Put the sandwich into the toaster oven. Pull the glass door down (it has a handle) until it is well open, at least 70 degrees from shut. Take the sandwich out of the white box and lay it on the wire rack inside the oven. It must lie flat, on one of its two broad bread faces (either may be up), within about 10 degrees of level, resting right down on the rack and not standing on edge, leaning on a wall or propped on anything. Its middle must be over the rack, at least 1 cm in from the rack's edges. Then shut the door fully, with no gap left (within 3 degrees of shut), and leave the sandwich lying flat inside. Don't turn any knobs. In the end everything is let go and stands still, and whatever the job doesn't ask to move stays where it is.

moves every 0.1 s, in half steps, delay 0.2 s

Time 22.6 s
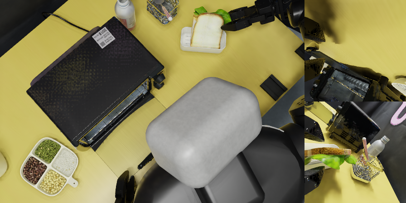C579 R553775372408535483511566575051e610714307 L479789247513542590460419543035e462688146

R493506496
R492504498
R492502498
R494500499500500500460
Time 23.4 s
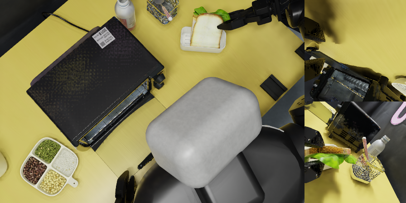C579 R551776371408535483511566575023e611713307 L479789247513542590460419543035e462688146

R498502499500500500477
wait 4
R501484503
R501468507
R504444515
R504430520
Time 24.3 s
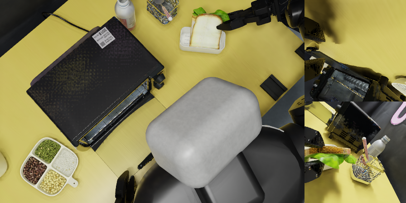C579 R551774371408536482511566574023e612712307 L479789247513542590460419543035e462688146

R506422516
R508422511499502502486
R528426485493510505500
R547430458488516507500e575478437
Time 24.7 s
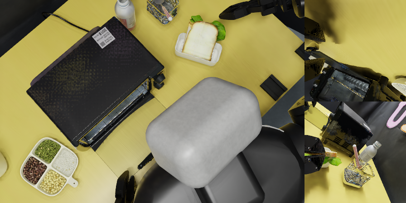C579 R551760374408535483511567573000e618709306 L479789247513542590460419543035e462688146

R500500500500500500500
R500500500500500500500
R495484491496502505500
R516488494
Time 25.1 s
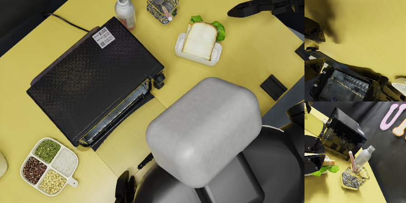C579 R553754371406530486512570570000e624707302 L479789247513542590460419543035e462688146

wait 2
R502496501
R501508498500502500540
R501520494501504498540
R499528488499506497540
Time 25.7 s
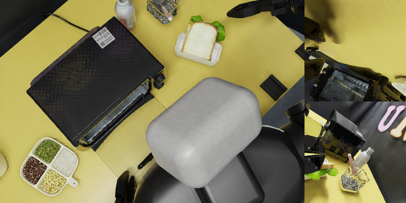C579 R555753370406530487513571569003e625707301 L479789247513542590460419543035e462688146

R501524489499506497540
R501524489500504500540
R501526489500504500540
R501528489499506497531
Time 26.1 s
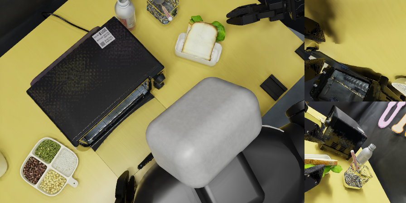C579 R555758368406532490517570569060e625709297 L479789247513542590460419543035e462688146

R502526492499506497518
R501512494500502500508
R500514496500502500500
R502516496
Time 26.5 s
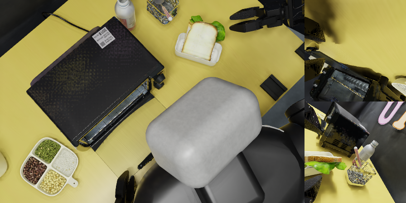C579 R555762366406533493519571568090e625711294 L479789247513542590460419543035e462688146

R504520493499504497500
R504520493
R501516494500504500500
R500514496
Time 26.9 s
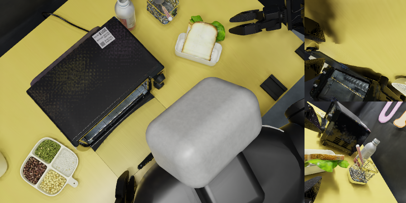C579 R555766365406533495521570568092e625712293 L479789247513542590460419543035e462688146

R502512496
R501510498499502497500
R502510496
R500510496
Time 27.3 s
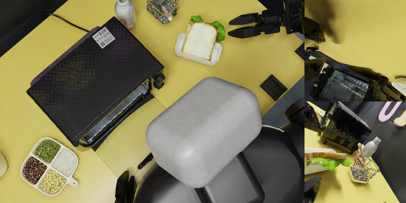C579 R555768364406534496523570568092e624713291 L479789247513542590460419543035e462688146

R501508498500502500500
R502508496
R502508496
R501508498500502500500
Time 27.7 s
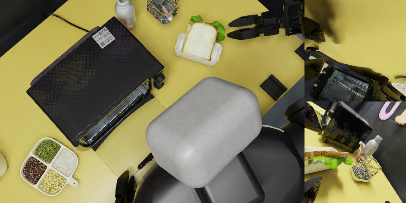C579 R555770363406534497523571567092e624714290 L479789247513542590460419543035e462688146

R501508498
R501510498501504498500
R503508499
R502506496
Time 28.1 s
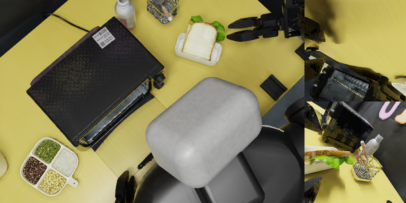C579 R555772363406535498525570567092e624714289 L479789247513542590460419543035e462688146

R501506498
R501508498
R501508498
R501506498
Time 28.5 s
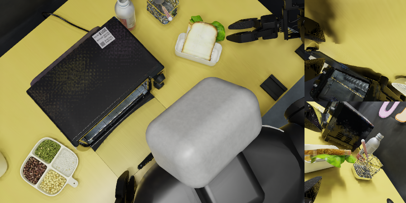C579 R555773362406535499525570567092e624715288 L479789247513542590460419543035e462688146

hold
hold
hold
hold
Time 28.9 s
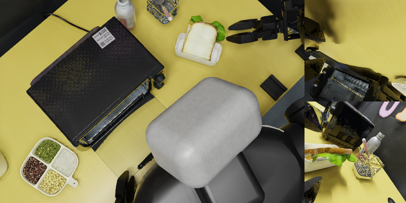C579 R555774362406535499525570567092e624715288 L479789247513542590460419543035e462688146

R491502500500502500491
R484504501500502500491
R482502500500500500492
R484502501500500500486
R484502501500500500489
R484504501500500500492
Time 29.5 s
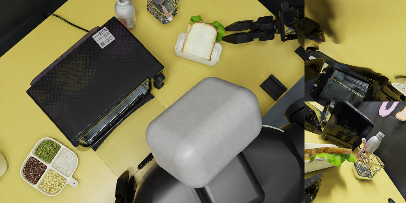C579 R552774362406535500526570567082e623716288 L479789247513542590460419543035e462688146

R487504500
R487504500500500500490
R488504501500500500490
R488502501500500500492
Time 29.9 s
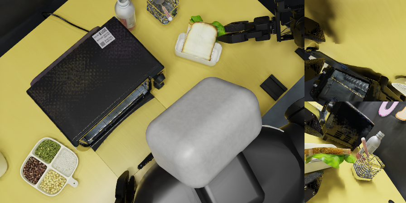C579 R549775362406535500526570567072e621717288 L479789247513542590460419543035e462688146

R491504500
R494504499
R493502501
R495502502
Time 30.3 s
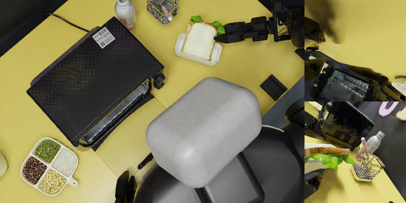C579 R547776362406534500525570567064e620717288 L479789247513542590460419543035e462688146

R494502499498500499491
R494504499499500497491
R491502500501500498492
R491502500
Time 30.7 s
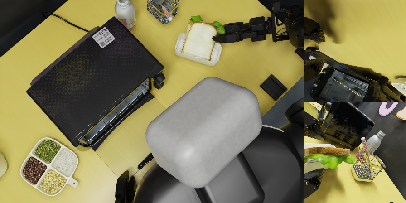C579 R546776362406535500526570566060e620718288 L479789247513542590460419543035e462688146

R491504500
R493504501
R493502501
R496502500
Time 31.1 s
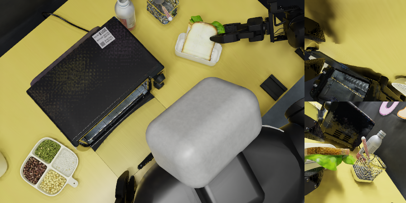C579 R544777362406535499526570567055e619718288 L479789247513542590460419543035e462688146

R497502501500500500460
R499500502500500500460
R500500500500500500460
R500500500500500500471
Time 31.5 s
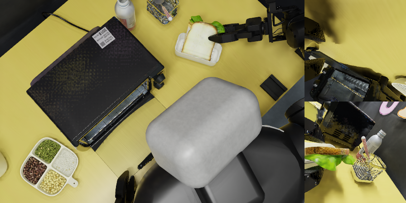C579 R544777362406535500526570567029e619718288 L479789247513542590460419543035e462688146

R500500500500500500476
R500500500500500500477
R500500500500500500477
R500500500500500500477
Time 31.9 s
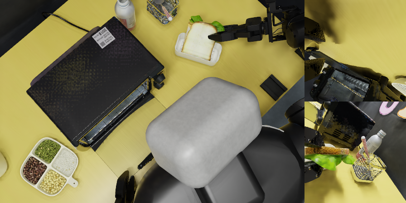C579 R544777362406535500526570567023e619718289 L479789247513542590460419543035e462688146

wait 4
R501488503
R502474505
R505456513
R505446518
R505442518
R505440518
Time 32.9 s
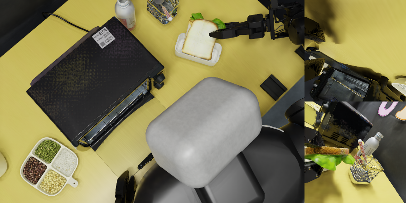C579 R544770364406535499526570566023e621717289 L479789247513542590460419543035e462688146

R512438508499502502490
R520432501496504505490
R536438475489508508490
R550444457483512512490
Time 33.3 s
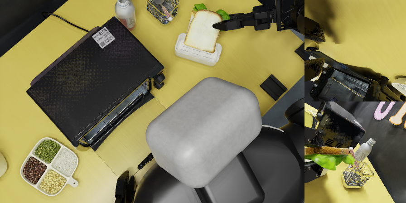C579 R546760365406534499525572565023e624714289 L479789247513542590460419543035e462688146

R558454444479516512490
R558452444479516512490
R560450445480516513490
R560450445480514513490
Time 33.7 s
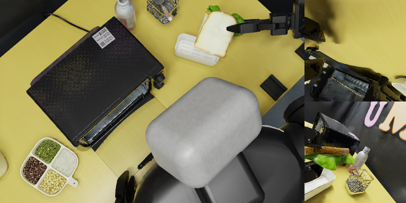C579 R555748356404526503524581553023e629713279 L479789247513542590460419543035e462688146

R558452444480514513490
R558450444480516513490
R536470467489510508490
R515492492e512486484
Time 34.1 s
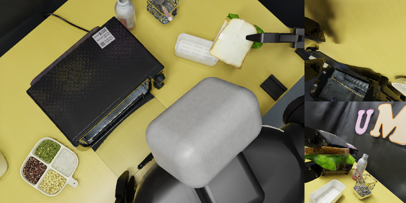C579 R567737343402517511519591536023e632711266 L479789247513542590460419543035e462688146

Re512488499
hold
hold
hold
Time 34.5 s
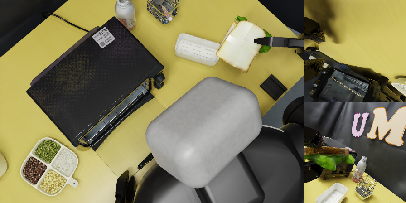C579 R569736342402516512519592535023e633710262 L479789247513542590460419543035e462688146

hold
R495508496e499500497
R477530482496500500490e495504487
R455562460491498500490e489510472
R430586433489496504490e482512455
R409602409486498506490e478512440
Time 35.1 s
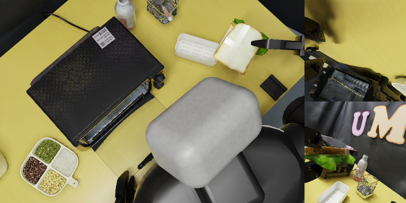C579 R565742339402516512519593533023e632711258 L479789247513542590460419543035e462688146

R390606384482500509490e471510428
R375594364479502512490e466506419
R364574354477506515490e462500413
R359550351476510517490e460494409
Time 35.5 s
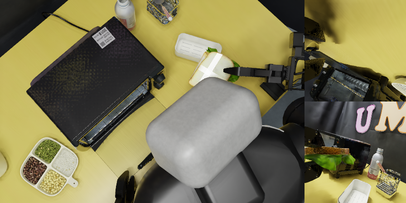C579 R545762319401513512515596524023e627713246 L479789247513542590460419543035e462688146

R360524354476514517490e457486410
R365500365476518517490e458480413
R377482382476520517490e458476422
R395470404477518515490e462474432
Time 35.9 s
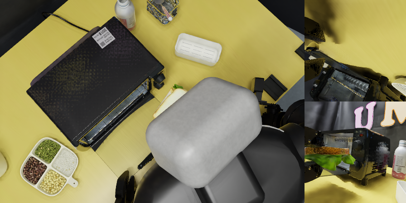C579 R518769293402504522506599508023e619711230 L479789247513542590460419543035e462688146

R415466428480516513490e466476446
R440468451485514508490e475478459
R464478469488510505490e485484475
R486488489496504503490e495492488
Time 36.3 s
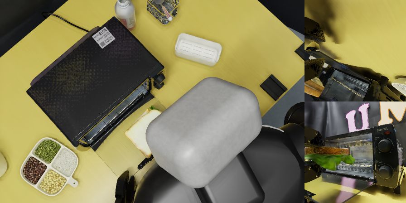C579 R500764278406500533499600495023e612707219 L479789247513542590460419543035e462688146

R496496498
hold
R499496502
R499496502
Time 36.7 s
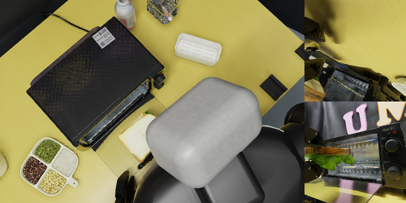C579 R498763276406500534498600493023e611706216 L479789247513542590460419543035e462688146

hold
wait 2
R493502510498502499490
R485506517
R479506521500504500490e505522527
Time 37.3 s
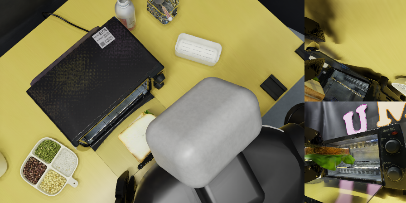C579 R498763277406501535498600493023e611707217 L479789247513542590460419543035e462688146

R478508518e513524533
R476510508497500501490
R475508515
R478508518498504499490e502522528
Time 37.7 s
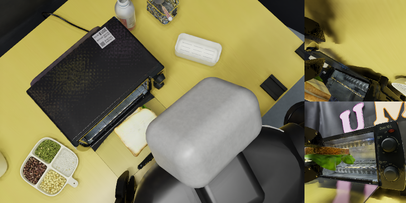C579 R494764281407500537497600493023e611710221 L479789247513542590460419543035e462688146

R478508518e508522535
R476510508498500499490
R475508515498502499490
R476508517498504499490e498522528
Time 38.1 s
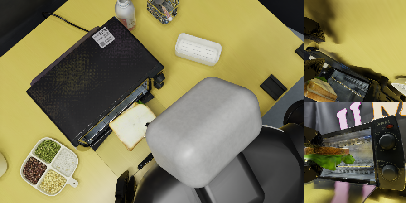C579 R490766285408501539498600492023e611714225 L479789247513542590460419543035e462688146

R478508518e502524537
R475508510500500500490
R477508515
R479510516498502499490e493520528
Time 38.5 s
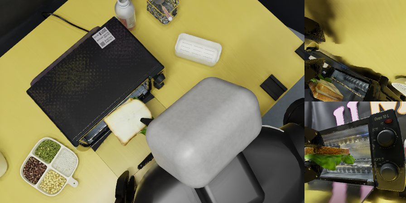C579 R486767289409501542498600492023e610718230 L479789247513542590460419543035e462688146

R481508515e499520533
R482504505
R486506506
R486508511498502499490
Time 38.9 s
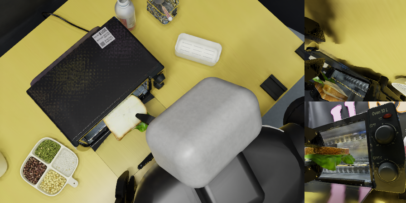C579 R482768292410502543498600491023e608721233 L479789247513542590460419543035e462688146

R486506511e499514529
R491504505e508512533
R491504500
R489504504
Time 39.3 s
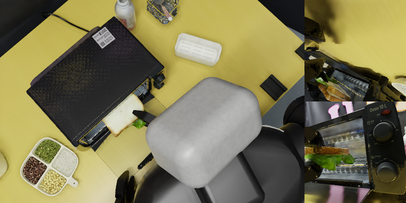C579 R481769295410502544498600491023e607722236 L479789247513542590460419543035e462688146

R489506508
R490506506e499510524
R491506505e503510526
R491504500
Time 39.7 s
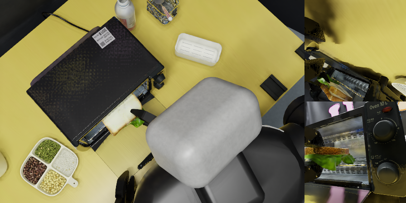C579 R479769296410502544498600491023e607724239 L479789247513542590460419543035e462688146

R493504501
R496506505
R493506505
R493506505e498508521
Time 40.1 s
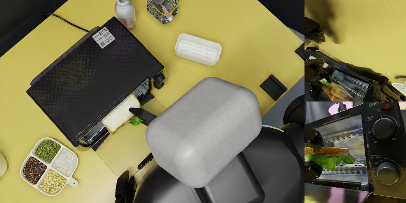C579 R478769297410502544498600491023e607725243 L479789247513542590460419543035e462688146

R494506504e502508523
R493506501
R494508499
R497510501
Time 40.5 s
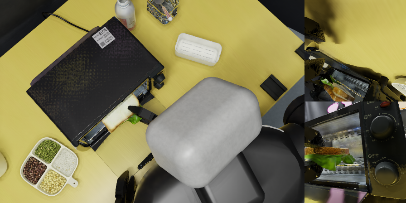C579 R477770298410502544498600491023e607726245 L479789247513542590460419543035e462688146

R498510499
R496508498
R496508498e500506518
R496506498499498502515e502504519
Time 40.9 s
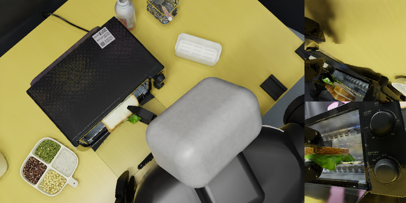C579 R477771299410502544498600491023e606727246 L479789247513542590460419543035e462688146

R497504496500498500515
R499504497500500500513
R501504498500500500506
R499504497
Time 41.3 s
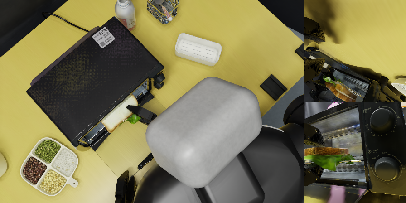C579 R476771299410502544497600491035e606727248 L479789247513542590460419543035e462688146

R499504497
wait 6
R506500492499496497500
R511500481498494495500
R517498479498494495500
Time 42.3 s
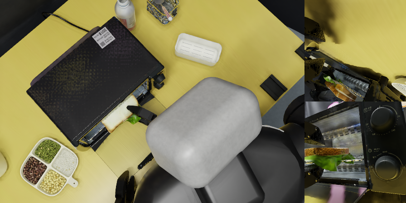C579 R476772298410503543498600491037e607727248 L479789247513542590460419543035e462688146

R516498477497494496500
R515500478500492496500
R515500478500492496500
R515498478498494495500
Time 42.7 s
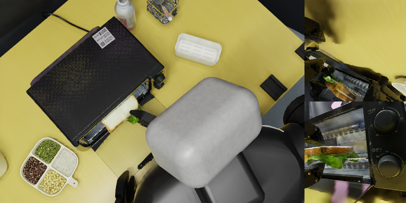C579 R479773294408506538503599489037e611725248 L479789247513542590460419543035e462688146

R514498476497494496500
R507496477497496492469
R501498480495498487469
R490490484494498490476
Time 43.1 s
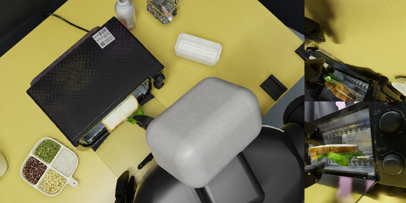C579 R482773290407511535507599488034e615723249 L479789247513542590460419543035e462688146

R487492489492500489493
R484492497493500492500
R479488498494500495500
R479492507
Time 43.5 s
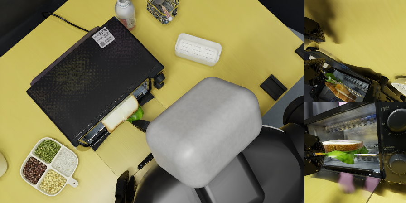C579 R480773287408521533517597483004e616722247 L479789247513542590460419543035e462688146

R475490515
R477496520
R477498520
R477498520
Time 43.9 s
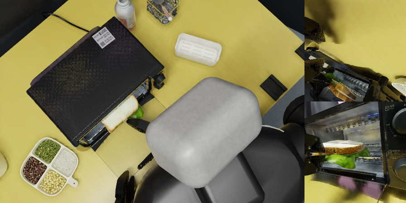C579 R475772289408523532518597482004e613724248 L479789247513542590460419543035e462688146

R477498520
R479498521
R479498521
R478498523
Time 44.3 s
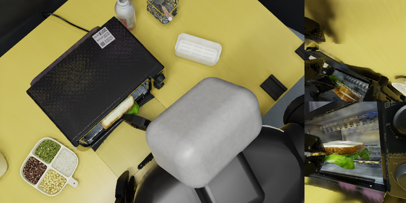C579 R471772292408523532518597481004e609726249 L479789247513542590460419543035e462688146

R478500523
R478498523
R478498523
R477498524
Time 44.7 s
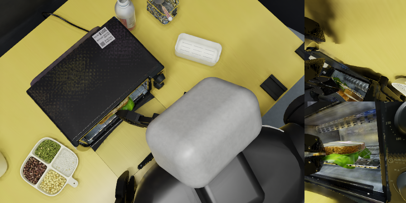C579 R466772296408523532518597481003e605728251 L479789247513542590460419543035e462688146

R479500525
R506486510e511498514
R534476494e540486504
R561460472
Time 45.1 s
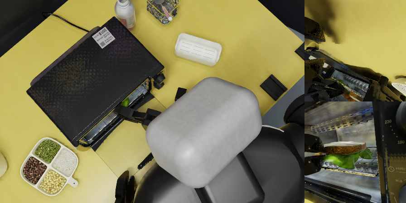C579 R463771299408523532518597482003e605729253 L479789247513542590460419543035e462688146

R577450462
R587444467
R588442474497498501500
R587438491499494502509
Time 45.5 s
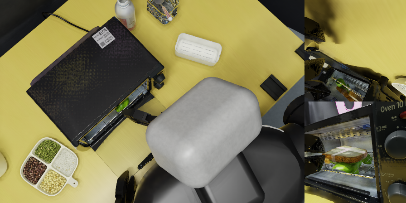C579 R477762293408523532518597481003e618721253 L479789247513542590460419543035e462688146

R589436505501492503509
R586434515500490504540
R586436515498488504540
R584436519501488503540
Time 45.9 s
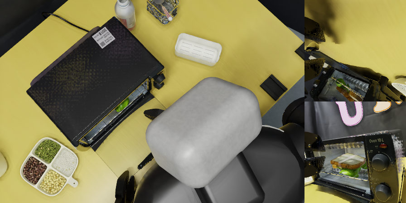C579 R493751292406522527517597481013e634708258 L479789247513542590460419543035e462688146

R584436519501488503540e561362603
R549462508502492501540e531412564
R513488500501496498533
R500496500500500500520
